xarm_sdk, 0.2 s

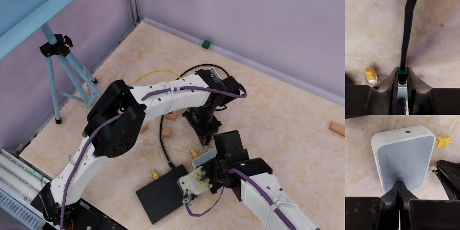R 330 -3 36, 15 34 -93, 47 80 37, 0. L 385 68 23, -2 2 -100, 86 -52 -3, 12. Camera 65 -2 762, 41 24 -88, 50 -86 0
right.set_servo_cartesian([330.3, -3.4, 35.9, 158.2, -2.5, 150.7])
right.set_gripper_position(0)
left.set_servo_cartesian([385.2, 68.4, 22.5, -178.3, -0.2, 58.9])
left.set_gripper_position(115)

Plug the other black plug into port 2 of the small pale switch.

right.set_servo_cartesian([324.5, -5.2, 25.7, 159.5, -3.6, 151.0])
left.set_servo_cartesian([379.1, 64.3, 18.7, -177.8, -0.1, 58.7])
left.set_gripper_position(0)
